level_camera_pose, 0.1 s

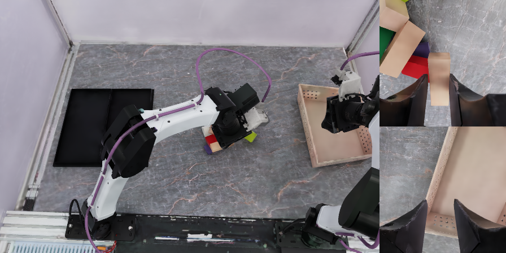R 401 795 468, -25 77 59, 94 5 34, 34. L 98 870 438, 28 95 12, 36 1 -93, 23. Camera 955, -1 87 50, 100 1 0
R600699367475577559594505534034 L524718360528595512536501407023

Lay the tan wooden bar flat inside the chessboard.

R600699367475577559594505534035 L512715360531594512536500407000
